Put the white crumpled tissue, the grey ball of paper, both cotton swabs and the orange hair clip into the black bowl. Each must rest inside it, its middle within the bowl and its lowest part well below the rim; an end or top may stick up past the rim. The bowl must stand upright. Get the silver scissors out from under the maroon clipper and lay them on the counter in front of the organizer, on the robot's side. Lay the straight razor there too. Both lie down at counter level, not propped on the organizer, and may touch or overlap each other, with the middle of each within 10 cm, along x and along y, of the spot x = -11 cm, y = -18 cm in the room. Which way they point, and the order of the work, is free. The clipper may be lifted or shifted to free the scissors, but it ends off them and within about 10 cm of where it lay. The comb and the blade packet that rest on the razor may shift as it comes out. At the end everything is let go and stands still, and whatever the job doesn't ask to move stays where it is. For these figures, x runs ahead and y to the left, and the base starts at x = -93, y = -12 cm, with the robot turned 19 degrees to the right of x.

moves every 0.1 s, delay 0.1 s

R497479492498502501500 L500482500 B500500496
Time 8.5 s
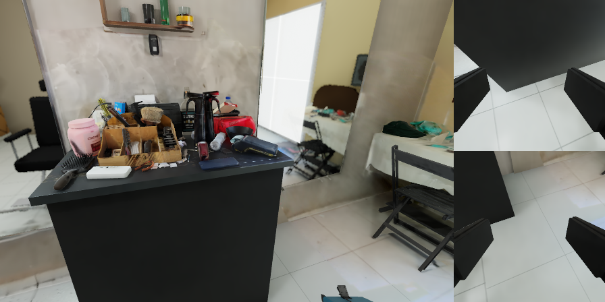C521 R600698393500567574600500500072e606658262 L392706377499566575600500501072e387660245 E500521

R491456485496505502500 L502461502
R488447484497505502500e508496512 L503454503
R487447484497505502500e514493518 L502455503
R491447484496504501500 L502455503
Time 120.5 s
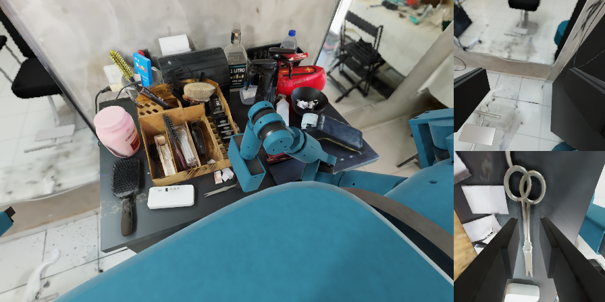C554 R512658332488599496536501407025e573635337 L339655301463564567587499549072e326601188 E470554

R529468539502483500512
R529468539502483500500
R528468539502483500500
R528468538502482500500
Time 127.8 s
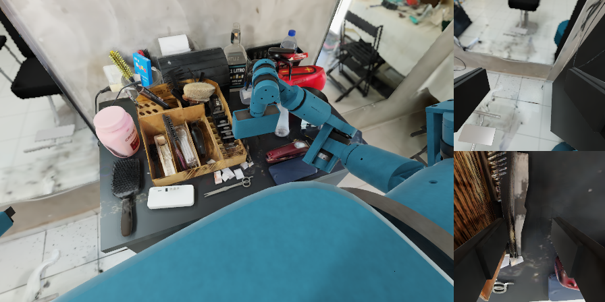C554 R525657369500600501597499526042e585622353 L339655301463564567587499549072e326601188 E470554

R498501501500499500500
R498501501
R498501501500498500500
R498501501
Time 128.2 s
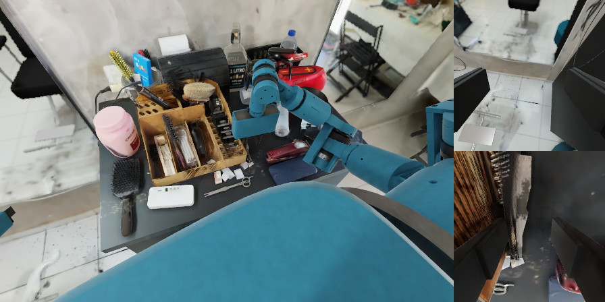C554 R524658369500600501596500527042e585622353 L339655301463564567587499549072e326601188 E470554

R498502501
R498502501499499501500
R498501501
R499501502500499500500
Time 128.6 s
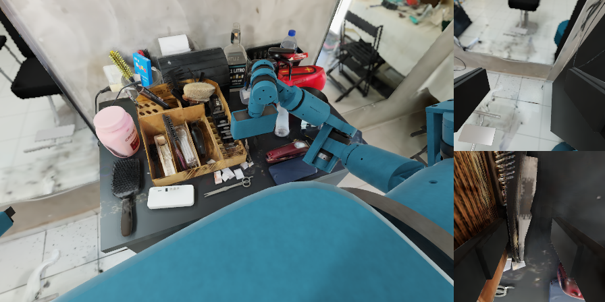C554 R523659370499600500596501529042e585622353 L339655301463564567587499549072e326601188 E470554

R498501501
R498501501500499500500
R498501501500498500500
R499501501
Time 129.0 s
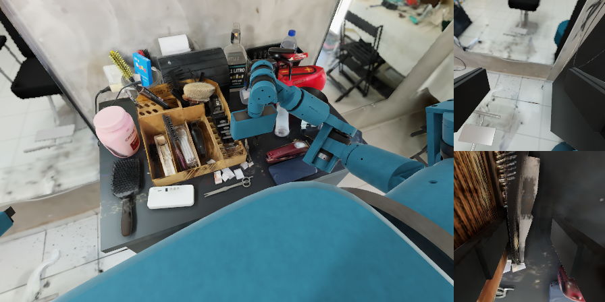C554 R523660370499600500595501531042e585622353 L339655301463564567587499549072e326601188 E470554

R499502501
R499503501
R500503500
hold
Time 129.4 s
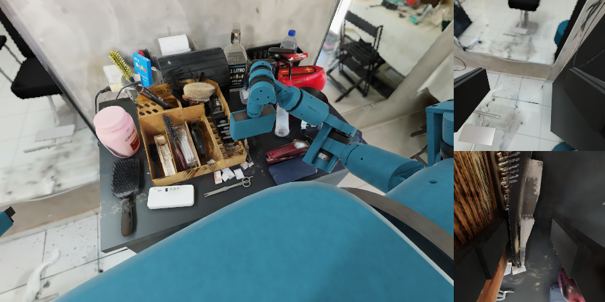C554 R522660371499600500595501531042e585622353 L339655301463564567587499549072e326601188 E470554

R500502500
R500503500
R500503500
R500502500
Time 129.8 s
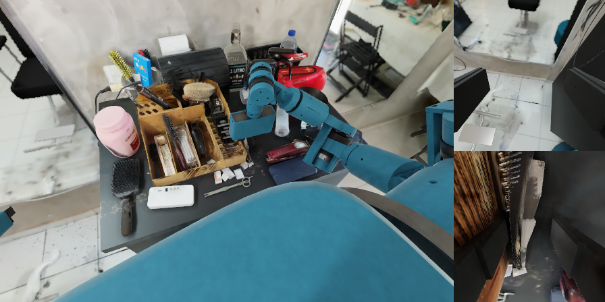C554 R522661371499600500595501531042e585622353 L339655301463564567587499549072e326601188 E470554

R500502500
R500502501
R500502501
R500502500
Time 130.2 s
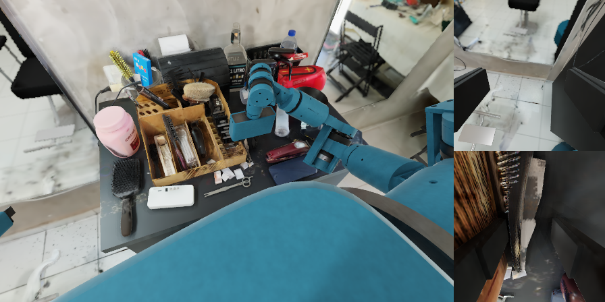C554 R522662371499600500595501531042e585622353 L339655301463564567587499549072e326601188 E470554

R500503500
R500502500
hold
hold
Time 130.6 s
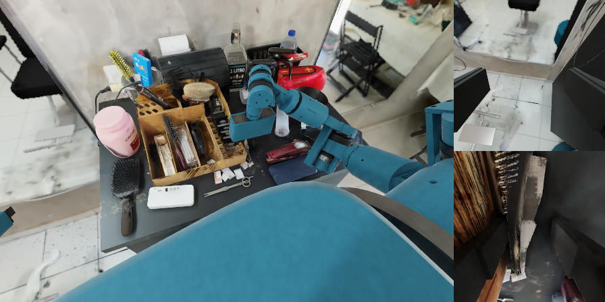C554 R522663371499600500595501531042e586623352 L339655301463564567587499549072e326601188 E470554

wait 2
R500500500500500501494
R499500500500500501494
R500500500500500500489
R500500500500500500489
R500500500500500500489
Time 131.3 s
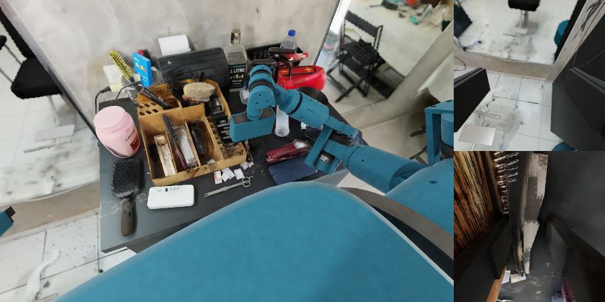C554 R522663371499600500595501531031e586623352 L339655301463564567587499549072e326601188 E470554

R500500500500500500489
R500500500500500500489
R500500500500500500489
R500500500500500500494
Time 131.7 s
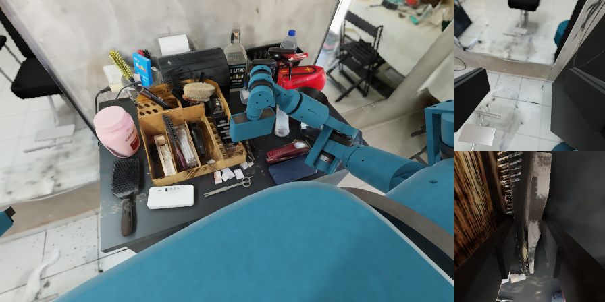C554 R522663371499600500595501531025e586623352 L339655301463564567587499549072e326601188 E470554

R500500500500500500494
R504499501500500500494
R509498502500500500504
R509487500
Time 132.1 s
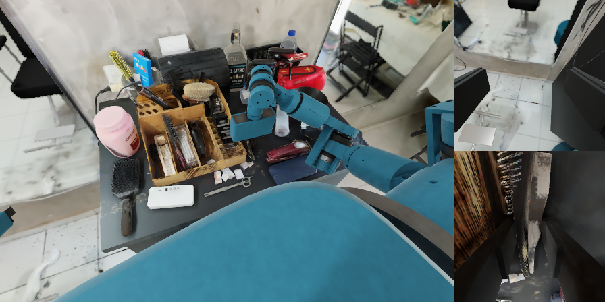C554 R523663371499600500595501531025e586622353 L339655301463564567587499549072e326601188 E470554

R507475498
R507470486500508500500
R509468474500516500500
R509469469500518501500
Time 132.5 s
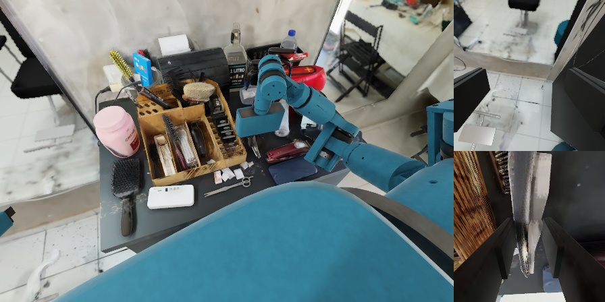C554 R528653366500600500597500522025e586622353 L339655301463564567587499549072e326601188 E470554

R510469469501518501500
R505482483500509501500
R499495496e501497503
Re504496503
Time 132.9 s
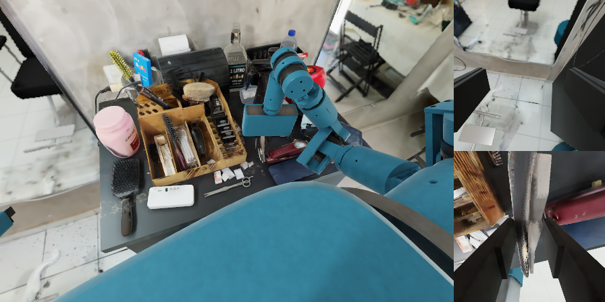C554 R531643357499600500600501503025e580623352 L339655301463564567587499549072e326601188 E470554

hold
hold
hold
R499498500500502500500e501498502
R498493501499506501500e502492507
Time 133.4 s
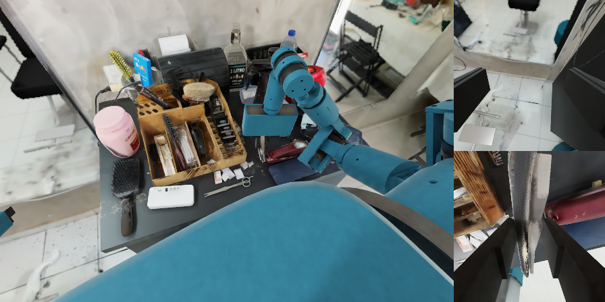C554 R531643357499600500600501503025e581622353 L339655301463564567587499549072e326601188 E470554

R498487502498512501500e504486512
R498482502497516501500e505480516
R498479501497518502500e506477518
R500477501496519501500e507476517
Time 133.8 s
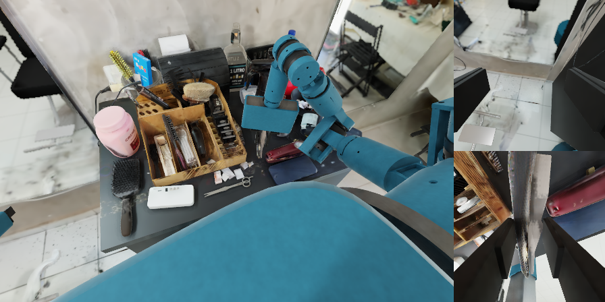C554 R530637357496600497598503483025e582616358 L339655301463564567587499549072e326601188 E470554

R500479500496517501500e507477516
R500482499497514501500e506481512
R501489500498509500500e503488507
R500496501e501495503
